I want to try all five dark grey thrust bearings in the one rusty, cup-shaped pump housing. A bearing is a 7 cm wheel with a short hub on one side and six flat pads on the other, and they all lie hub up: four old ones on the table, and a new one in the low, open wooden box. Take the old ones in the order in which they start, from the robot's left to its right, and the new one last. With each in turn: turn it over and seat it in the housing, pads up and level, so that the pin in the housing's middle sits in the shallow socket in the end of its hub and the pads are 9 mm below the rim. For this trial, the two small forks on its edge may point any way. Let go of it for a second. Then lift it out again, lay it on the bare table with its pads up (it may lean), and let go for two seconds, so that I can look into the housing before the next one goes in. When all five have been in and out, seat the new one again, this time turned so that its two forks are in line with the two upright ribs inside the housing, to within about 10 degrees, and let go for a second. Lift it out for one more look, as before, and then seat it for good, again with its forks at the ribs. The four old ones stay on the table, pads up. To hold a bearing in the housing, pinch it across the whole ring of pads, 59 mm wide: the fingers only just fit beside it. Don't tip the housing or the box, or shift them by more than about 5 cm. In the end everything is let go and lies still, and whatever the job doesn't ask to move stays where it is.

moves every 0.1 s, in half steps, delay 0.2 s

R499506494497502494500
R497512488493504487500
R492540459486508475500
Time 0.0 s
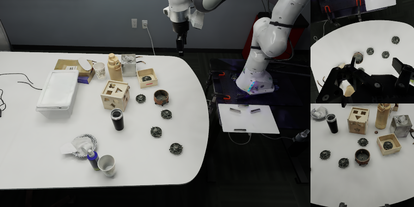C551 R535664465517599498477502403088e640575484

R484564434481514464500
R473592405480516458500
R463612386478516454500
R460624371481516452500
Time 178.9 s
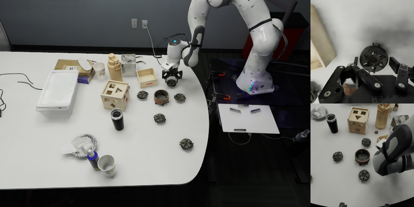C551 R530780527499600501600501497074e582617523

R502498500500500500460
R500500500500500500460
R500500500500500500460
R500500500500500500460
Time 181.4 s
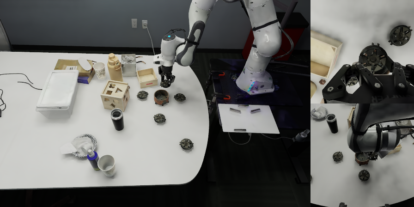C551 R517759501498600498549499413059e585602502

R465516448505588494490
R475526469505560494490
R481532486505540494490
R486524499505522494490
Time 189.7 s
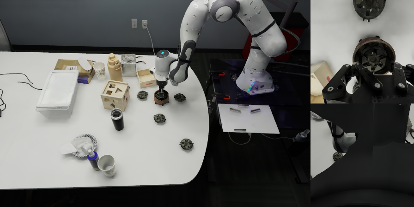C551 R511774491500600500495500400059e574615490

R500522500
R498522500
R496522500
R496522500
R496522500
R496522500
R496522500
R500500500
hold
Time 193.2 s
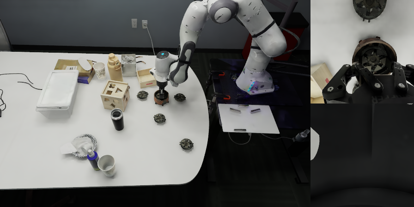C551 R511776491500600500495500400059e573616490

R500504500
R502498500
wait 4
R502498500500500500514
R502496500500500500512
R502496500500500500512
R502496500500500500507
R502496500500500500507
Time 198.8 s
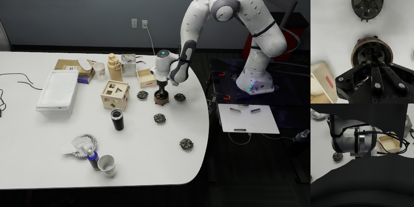C551 R512773490500600500495500400000e575612490

R541406615
R549450658
R553490680
R547524673
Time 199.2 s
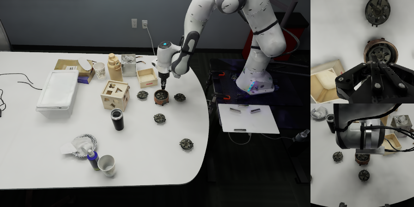C551 R516763504500600501495501400000e581606495

R535542658
R516560618
R498570586500496504500
R479566546499496506500
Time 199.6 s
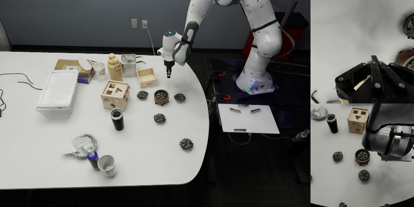C551 R527767532503600500493500400000e582608508

R468558519499496506500
R463536504499496506500
R462516498499496508500
R464502498499498508500
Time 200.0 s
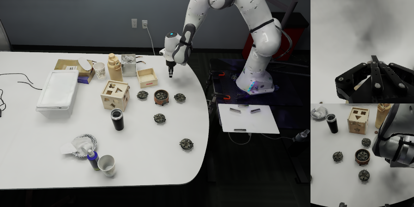C551 R529777538504600500494500400000e580614514

R466494501499498508500
R468500501499498508500
R470506499499498506500
R476512500
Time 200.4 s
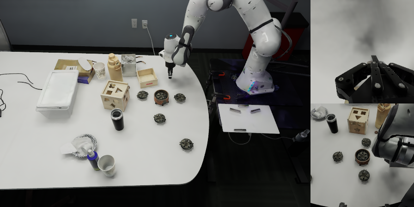C551 R527778538503600500495500400000e579616515

R480514500
R482512500500498504540
R482506500499498506540
R482502500501498506540
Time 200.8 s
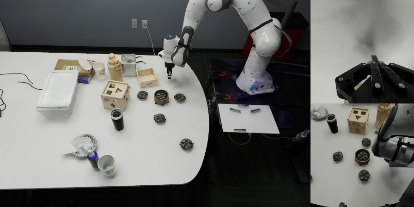C551 R527779538503600500495500400003e578617515

R482500500500500504540
R484498500500500504540
R486498501500500504540
R492498501500500502534
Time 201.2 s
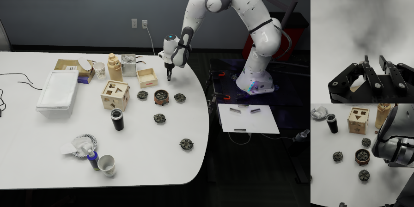C551 R525780537501600500495500400042e578618515

R496500502500498500525
R498502500500498500515
R500502498500500500506
hold
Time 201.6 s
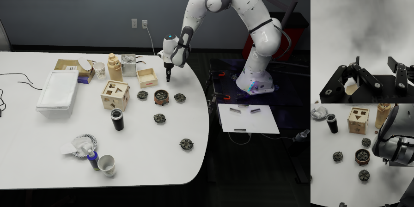C551 R524779538500600500495500400077e578618516

hold
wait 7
R500484500500506500500
R500470500500510500500
R502460500500526500500
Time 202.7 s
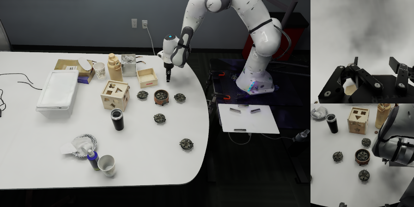C551 R524780538500600499495499400076e578618516

R502452498500540500500
R508458497498540498500
R515464493498534496500
R519474490499522494500
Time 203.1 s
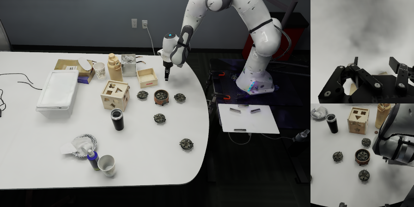C551 R522776539498600500480499402076e579617516

R519480488499512494500
R519482490499506494500
R519484492499504494500
R519482492501504494500
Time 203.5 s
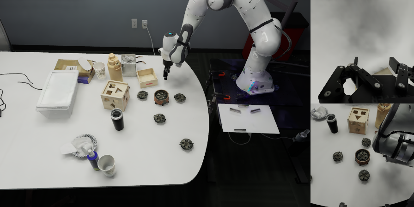C551 R522775539498600499473499404076e580615515

R517484492
R511486493e507486493
R507492495e506492501
R504498500
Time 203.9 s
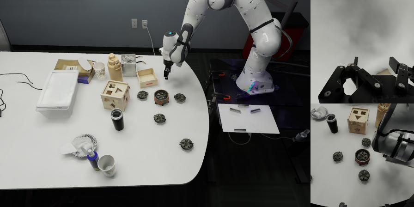C551 R524773537500600500471500404076e580614513

R502502504
R499504506
R499504506
R497504506
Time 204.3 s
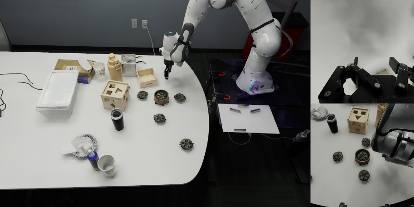C551 R524772537501600500471500404076e580612512

R498504504
R496504500
R494504497
R494504495
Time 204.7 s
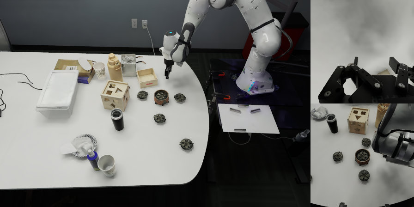C551 R525772538501600500471501404076e581612513

R494504495
R494504499
R496504502
R496504502
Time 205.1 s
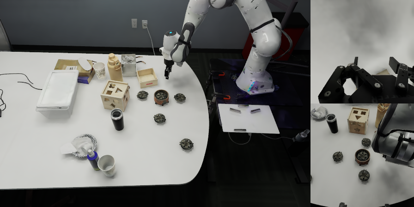C551 R525772537501600500471500404076e581613513

R496504502
R496504502
R496504502
R498504502
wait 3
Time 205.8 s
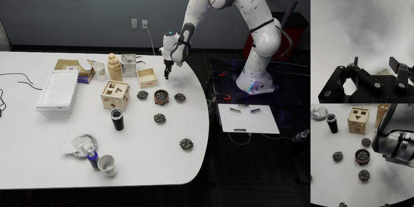C551 R524773537501600500471500404076e581613513

hold
hold
R497486492500498500470
R494472483500498500470
R484460440500492500473
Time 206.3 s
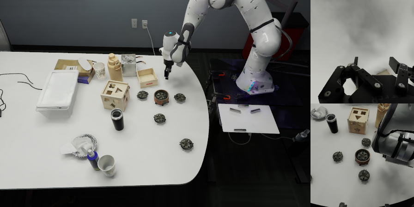C551 R524773537501600500471500404074e580613513

R476448401500486500483
R468450354500478498493
R469454322500474496500
R474466317502474496500
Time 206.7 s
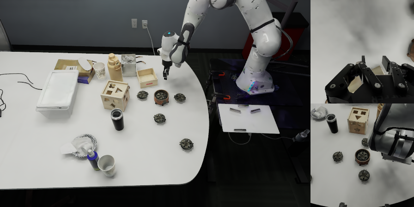C551 R518770528498600499477499403046e580611509

R479478325502474496500
R488494360503478494500
R493506389503482494500
R496516435505488494500
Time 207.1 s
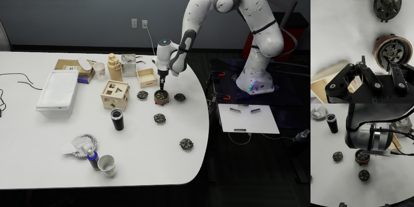C551 R512767499498600498490498401046e578610497

R497526466504492496500
R501522490504496496500
R502516504
R499508508
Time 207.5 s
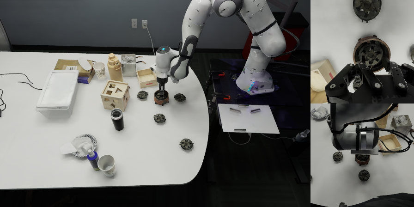C551 R511770490499600498495498400046e576611491

R499502506
R500500504
hold
hold
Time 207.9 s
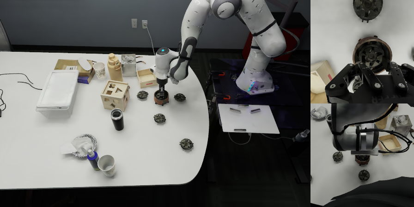C551 R511771491500600499495499400046e575612491

hold
hold
hold
hold
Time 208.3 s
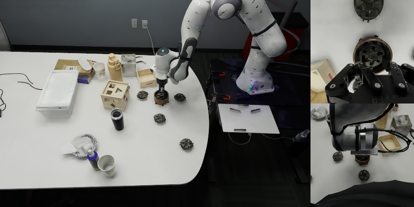C551 R511771490500600500496500400046e575612490

hold
hold
hold
hold
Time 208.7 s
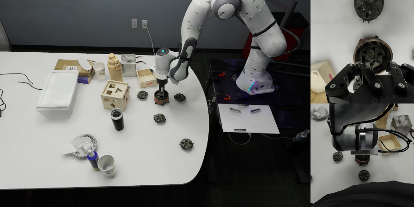C551 R511771491500600500496500400046e575612490

R500508500498500500506
R500518500498500500506
R500518500498500500505
R498514500
R498508502498500502510
R496504502498500502510
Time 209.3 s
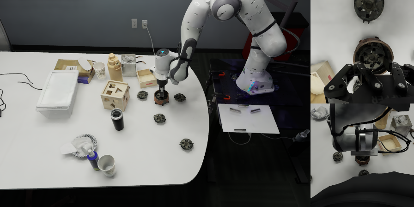C551 R512773491501600500496500400052e575613490

R496500502498500502508
hold
hold
hold
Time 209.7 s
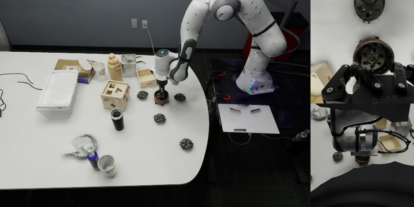C551 R511773491501600500496500400062e574614490

hold
R498502496
R498502496
hold
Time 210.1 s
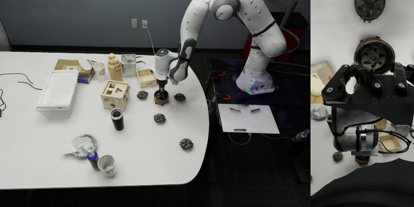C551 R511773491501600500495500400062e574614490

hold
hold
hold
hold
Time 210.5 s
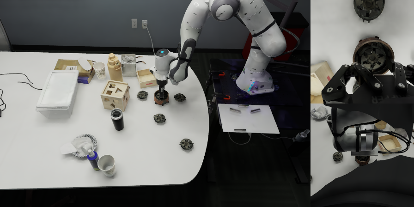C551 R511773491501600499496500400062e574614491

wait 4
R500502500
R500506500
R500506500
R500506500
R500504500
hold
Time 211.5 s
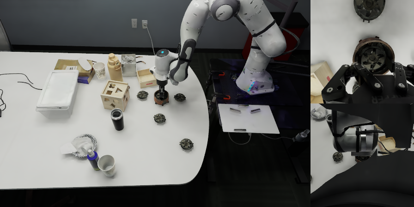C551 R511774491500600499496499400062e574614491

hold
hold
R500502502
hold
R500504500
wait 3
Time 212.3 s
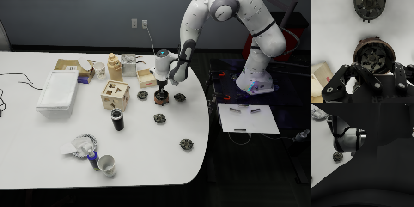C551 R511774491500600499496499400062e574615491

hold
hold
R500502500
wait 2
R500504500
hold
R500504500
hold
R500504500
hold
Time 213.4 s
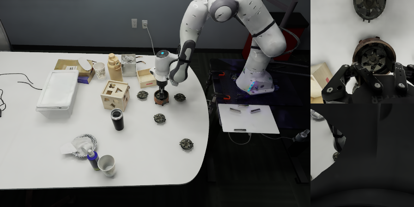C551 R511775491500600499496499400062e573616491

R500504500
hold
hold
hold
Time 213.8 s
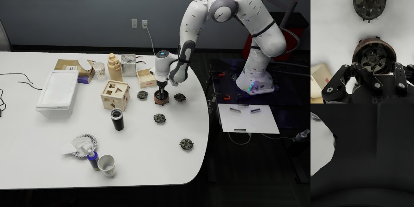C551 R511776491500600499496499400062e573616491

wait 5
R500500500502500500460
R500500500502500500460
R500500500502500500460
R500500500502500500460
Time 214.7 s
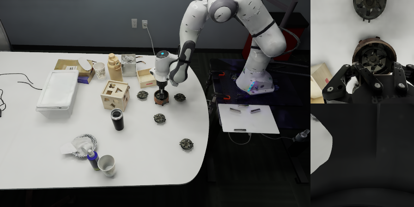C551 R511776491500600499496499400059e573616491

R500500500500500500460
R500500500500500500460
hold
hold
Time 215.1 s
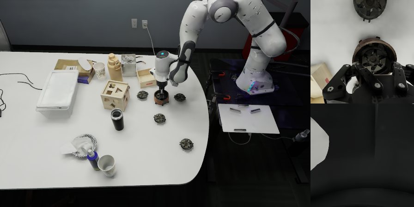C551 R511776491500600500496500400059e574615490

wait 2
R506482501
R510464501
R518420506
R525374511
R538378566
R556398620
R570446668
R578488691
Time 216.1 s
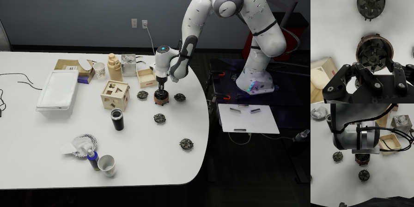C551 R511764496498600501496500400059e578609494

R572522682
R560540665
R540556621
R521568589
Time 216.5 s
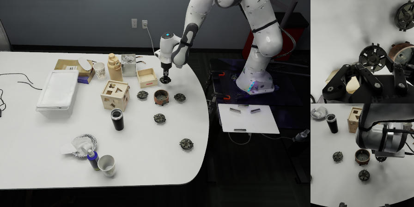C551 R521765526501600501494501400059e582608506

R503562547
R492554521
R485532505
R484512500
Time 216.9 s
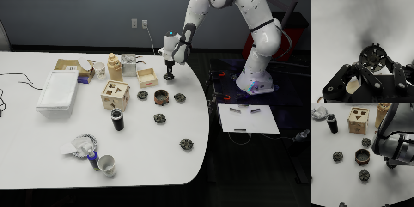C551 R526775538501600500494500400059e580614514

R486498501
R490492501
R494496501
R502506500
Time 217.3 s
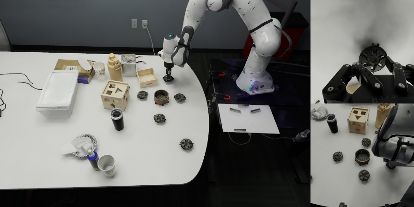C551 R524778537501600500495500400059e579617515

R504510500
R504514500
R502512498500500500518
R502510498500500500518
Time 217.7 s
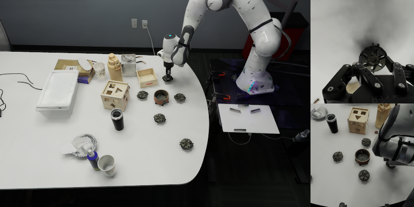C551 R524778538500600500496500400059e579617516

R502506498500500500518
R502504498500500500512
R504506498
R504506498
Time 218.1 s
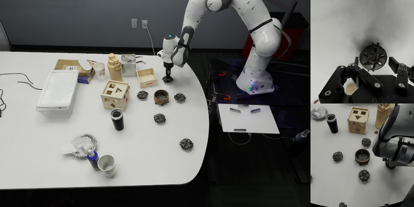C551 R524779538500600500496500400077e579618516

R504506498
R504506498
R504504498
R502502498
hold
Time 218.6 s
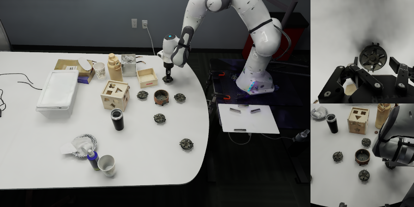C551 R524779538500600500496500400077e579618516

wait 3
R500484500500506500500
R502470500500510500500
R502460500500526500500
R502452498500540500500
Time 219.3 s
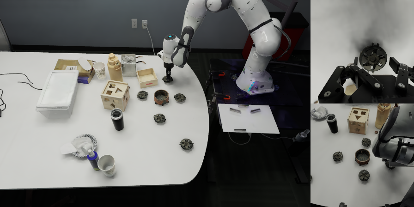C551 R524779538500600500495500400077e579618516

R508458497500542498500
R513466493498536498500
R515474489498524496500
R517480490501514494500
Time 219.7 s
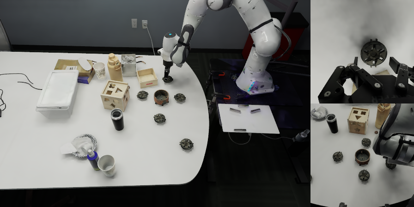C551 R522775539498600500477500403077e580616516

R515482489501508494500
R515484489501506494500
R515484491501504494500
R517484494501504494500
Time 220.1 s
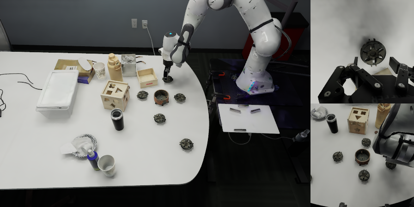C551 R522775539498600500473499404077e580615515

R513484493
R509486495
R506492497
R504498500
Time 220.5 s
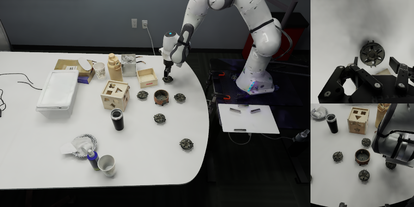C551 R524774538500600500471500404077e580614513

R502502502
R500504502
R498504502
R498504502
